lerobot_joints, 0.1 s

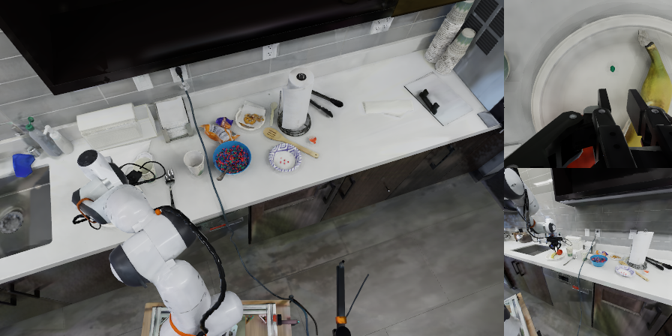R joints 25 19 14 -111 -8 132 -20, 491 387 89, 3 0 -100, -89 45 -3, 22. Camera -52 -147 1360, 47 -1 -88, -1 -100 0
{"j1.pos": 25.0, "j2.pos": 19.4, "j3.pos": 14.4, "j4.pos": -110.5, "j5.pos": -8.0, "j6.pos": 131.6, "j7.pos": -20.4, "grip.pos": 25}

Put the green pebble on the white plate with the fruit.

{"j1.pos": 24.5, "j2.pos": 15.7, "j3.pos": 15.0, "j4.pos": -108.8, "j5.pos": -5.2, "j6.pos": 124.8, "j7.pos": -22.1, "grip.pos": 25}
